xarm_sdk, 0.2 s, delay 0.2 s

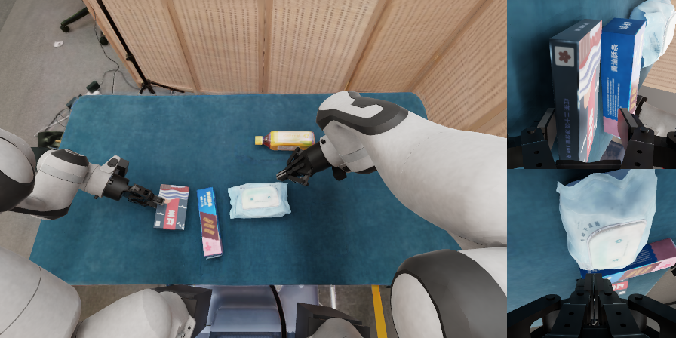R 437 -43 143, -26 69 -67, -96 -15 22, 2. L 324 347 51, -14 -88 -46, 7 -47 88, 50. Camera 156 -5 867, 37 7 -93, 14 -99 -2
right.set_servo_cartesian([436.6, -42.8, 143.5, 162.0, 45.0, -93.8])
right.set_gripper_position(16)
left.set_servo_cartesian([324.4, 346.9, 50.5, 117.6, 7.1, -5.4])
left.set_gripper_position(502)

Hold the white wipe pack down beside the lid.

right.set_servo_cartesian([440.5, -38.8, 114.4, 179.9, 44.1, -77.3])
right.set_gripper_position(0)
left.set_servo_cartesian([319.1, 379.4, 62.6, 119.8, 6.8, -4.6])
left.set_gripper_position(452)
